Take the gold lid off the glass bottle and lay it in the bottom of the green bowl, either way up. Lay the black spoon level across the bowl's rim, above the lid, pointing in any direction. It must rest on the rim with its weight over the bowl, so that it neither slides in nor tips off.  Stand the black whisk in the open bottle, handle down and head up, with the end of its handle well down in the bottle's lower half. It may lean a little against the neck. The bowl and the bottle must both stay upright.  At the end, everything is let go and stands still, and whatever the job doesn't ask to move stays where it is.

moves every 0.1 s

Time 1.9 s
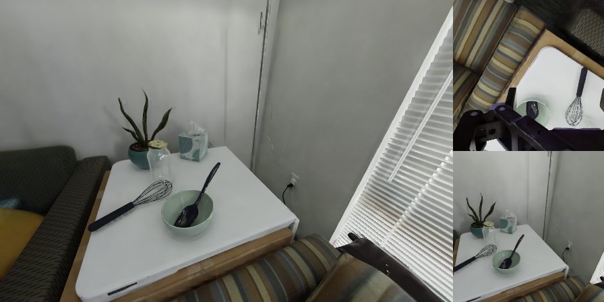C527 R430500280503600499417503556088e367422178

R503505504501500499495
R506511509502500499495
R513521517504499498491
R518530524505499497495
R519531524505499497500
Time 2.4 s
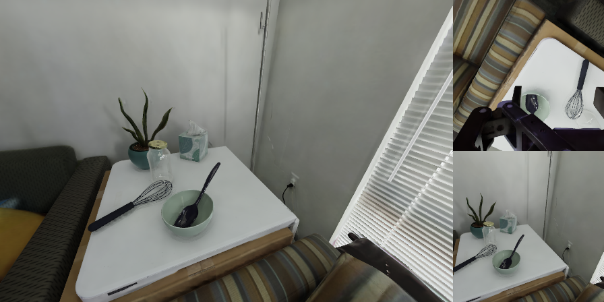C527 R433505285505600504417502556078e368421180

R521534525505499497495
R522534526505499497494
R524535528505499497500
R520528522504498497500
R521529522504498497495
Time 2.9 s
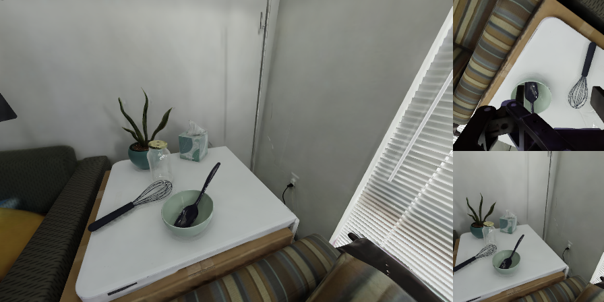C527 R439516294509599510417502556072e373418189

R522530524505498497495
R524533526506498496500
R520528521504498497500
R520530522504498497495
R522530525505498497495
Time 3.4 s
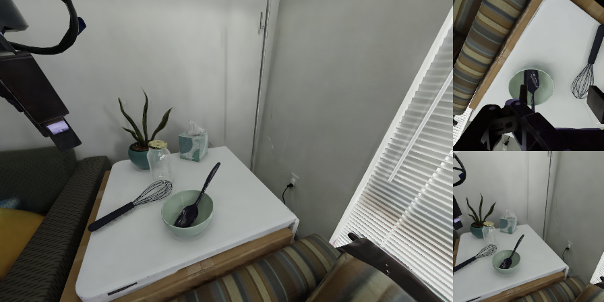C527 R446527302513598517417501556064e380416199

R524533528506498496500
R520528522504498497500
R519530523504498497495
R521531526505498497495
R524532531506498497500
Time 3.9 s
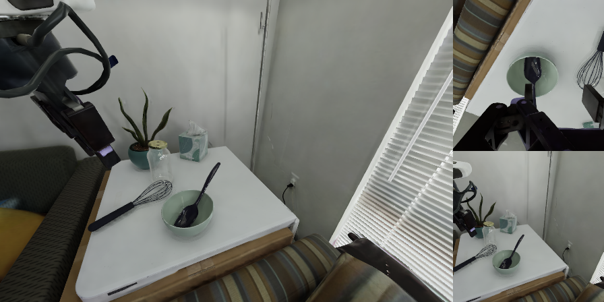C527 R452537310517596524416501555057e387416211

R521527526505498498500
R522529528504498498494
R523530531505498497494
R525533535506498496500
R521528529505498497500
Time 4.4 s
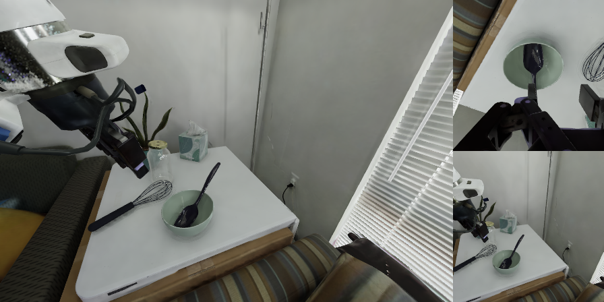C527 R458548318520593530416500554051e395419224

R522531530505498497495
R522531532505498496495
R525533535506498496500
R522528529505498496500
R524531529505499497495
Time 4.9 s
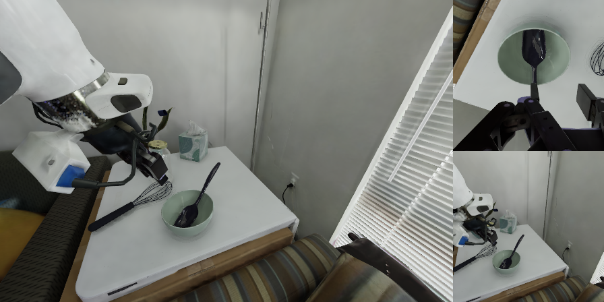C527 R464559327523590536415500553045e404426237

R525532531506499496495
R527533534507499496500
R523528529506499497500
R522528528505499497500
R520524526505498497500
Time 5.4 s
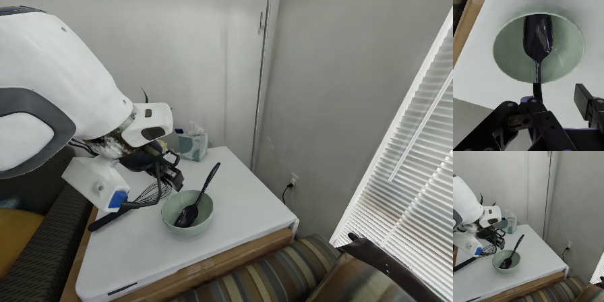C527 R470569335526587542415500553041e414435246

R519520525505498497500
R517518523504498497500
R515515520504498497500
R513511517503498497500
R511509515503498497500
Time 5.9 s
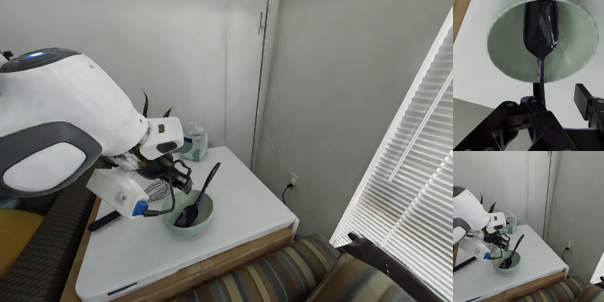C527 R474575340528585545415500553041e420442251

R510507513503498498500
R510507513502498498500
R510507512502498498500
R510507512502498498500
R509505510502498498500
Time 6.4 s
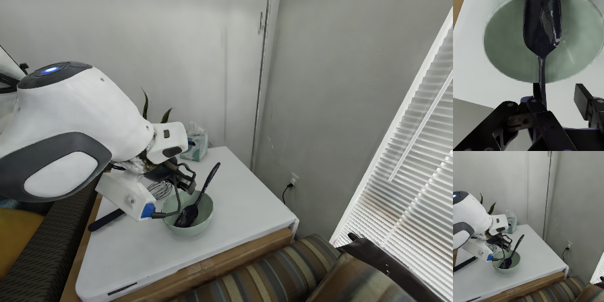C527 R475578342528584546415500552041e422445253

R507503508502498498500
R506501507502498498500
R505500506501498498500
R505499506
R505499506
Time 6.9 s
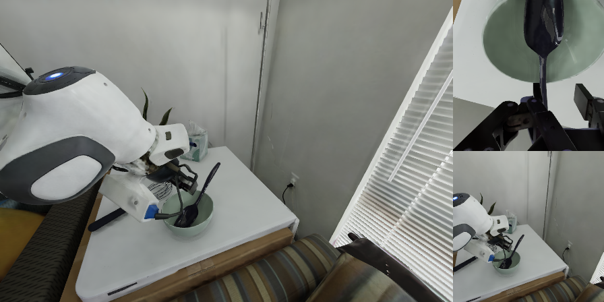C527 R476578343528584547415500552041e423446253

R504500505
R503501503
R501501501
hold
hold
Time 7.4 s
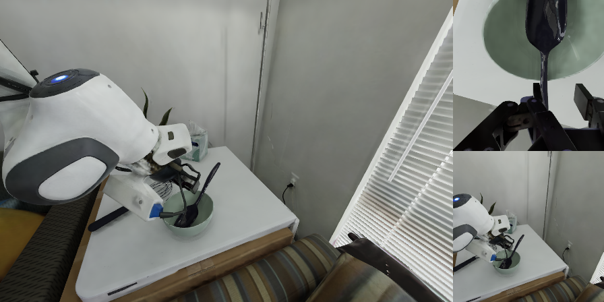C527 R477579344529583548414501551041e424448254

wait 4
R506502506500500500495
R512506513500499500495
R518511520
R521517523500498501500
R521519522
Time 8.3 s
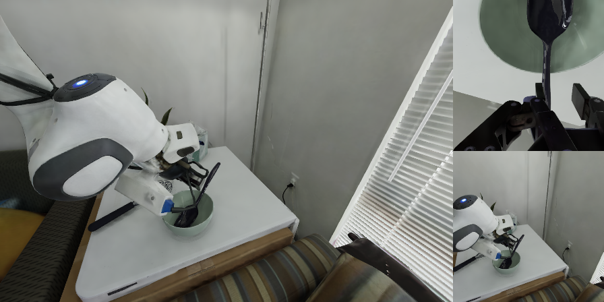C527 R481580349529582549413501550036e426451255

R519518520
R515516517
R510514515
R507512513
R505511511
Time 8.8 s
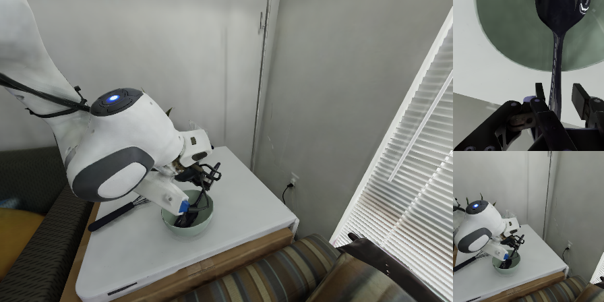C527 R486584354528582550413500550036e429457258

R504510510
R503510509498498500500
R503510509
R502509507
R501507505
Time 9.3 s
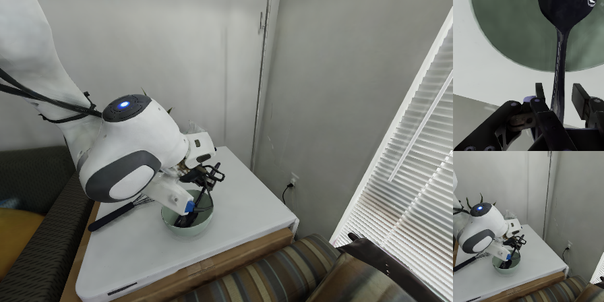C527 R487586357528582550413500549036e430460259

R500505504
R499504503
R499503502
R499502501
hold
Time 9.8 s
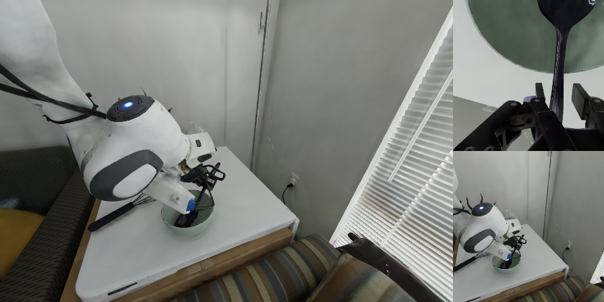C527 R487587358527583549412501548036e430461260

hold
hold
hold
hold
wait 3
R500500500500501501464
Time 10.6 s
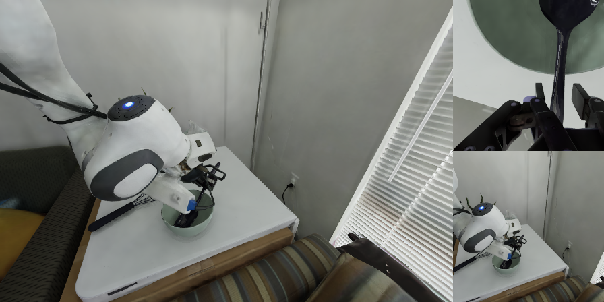C527 R487587357528583549412501548035e429461260

R500500500500501501464
R500500500500501501467
R500500500500501500476
R500499500500501500486
R500500500500500500486
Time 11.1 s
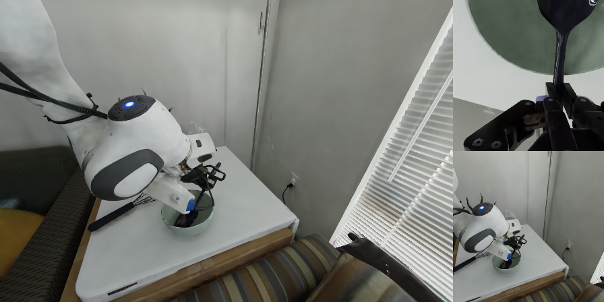C527 R487588357527583549413501548014e429461260

R500500500500500500486
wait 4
R500499500498500501490
R500498501496500502490
R500495501490500505490
R500492501486500508490
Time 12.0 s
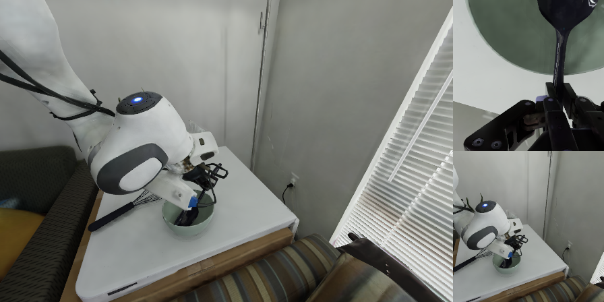C527 R488588358525586544412500548014e427461262

R500488501481500510490
R500484501479500511490
R500482501479501511490
R499484500479501511490
R489487495482500509490
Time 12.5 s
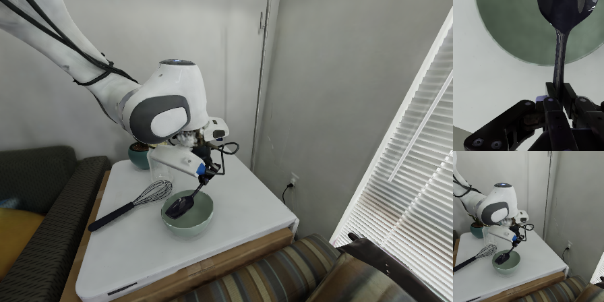C527 R485583359510598520412499548014e420459265

R480491491485500506490
R470496486490500503490
R463497482493500501490
R457496477495500500490
R468494476496500499490
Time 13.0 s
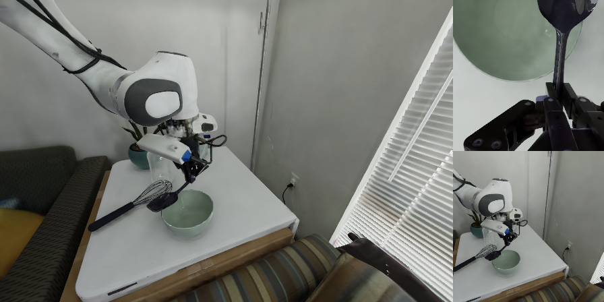C527 R473582358504599510412499548014e415456267

R467491474
R466490474
R460491472
R467492475
R464495477499497498490
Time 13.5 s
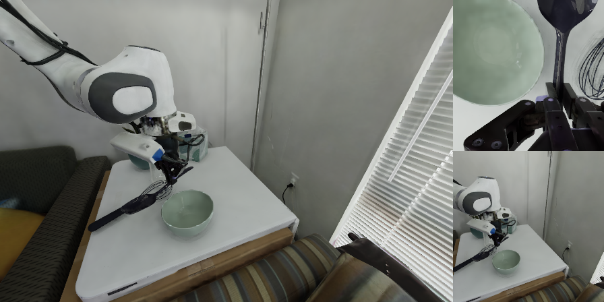C527 R460581354503600508412499548014e409449265

R462497480499496498490
R458499481499495498490
R453503486499493498490
R451506490499491498490
R451509493500489499490
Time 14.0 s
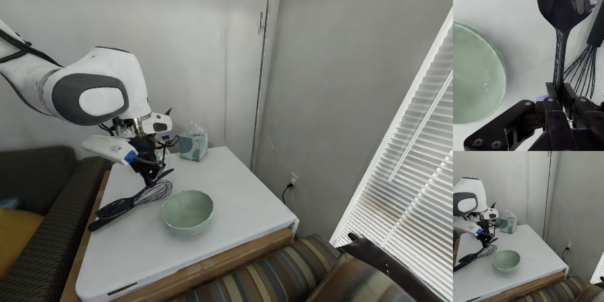C527 R444583351503600507409500541014e403446264

R465506493500492499490
R467507494500491499490
R467508495500490499490
R461510497500489499490
R468508497500491499490
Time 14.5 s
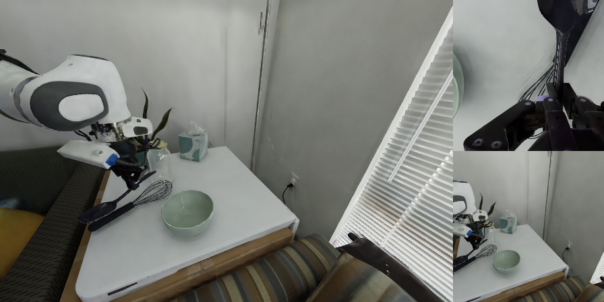C527 R430587352502600505405500531014e399446265

R466511499500490498490
R464513500500489498490
R460516502499488499490
R469515501500490499490
R470515507500489499490
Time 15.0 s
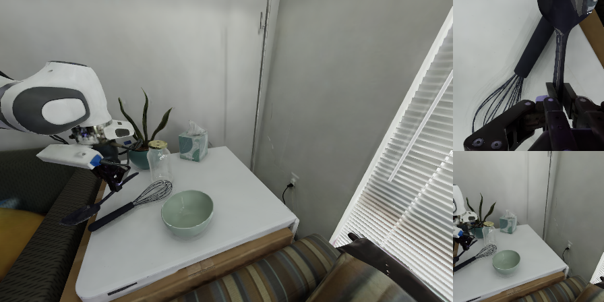C527 R415591353502600504402501519014e395447267

R470515514500487499490
R471515518500487499490
R474514530499485500490
R479513538498484500490
R484512542498483500490
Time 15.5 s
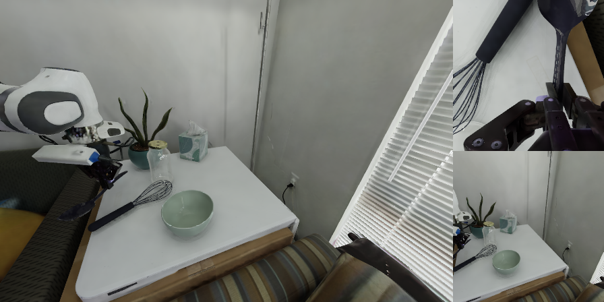C527 R404594361501600503400501505014e392452271

R489513547498483500490
R492515548498483500490
R494516546498484500490
R497515536498487500490
R498518529499489500490
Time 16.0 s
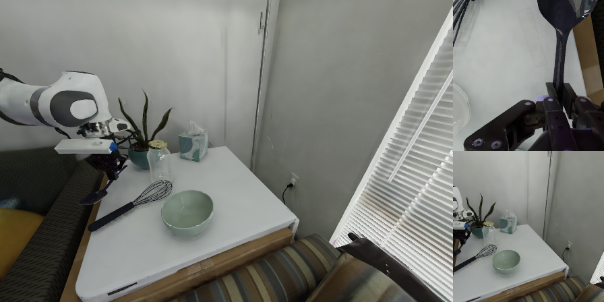C527 R400597375500600501401500490014e392463278

R500520524499491500490
R500521520499492500490
R500519518499493499490
R501517515500494499490
R501515512500495499490
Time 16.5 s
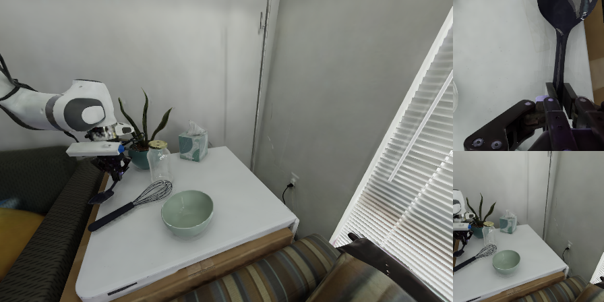C527 R399602380500600500401500485014e392472281

R502513508500495500490
R503513505500496500490
R504513504500496500490
R504511503500496500490
R504508503500497500490
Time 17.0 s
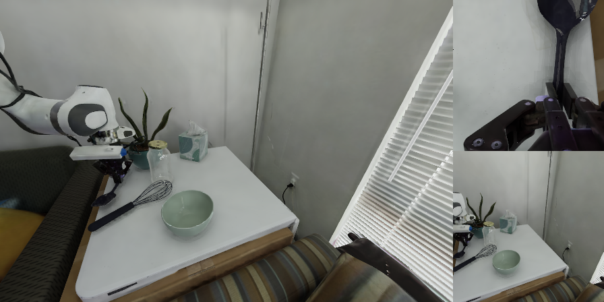C527 R399606381500600500401500483014e392475282

R504506503500497500490
R503504503500497500490
R503503502500497500490
R503502502500497500490
R503502501500497500490
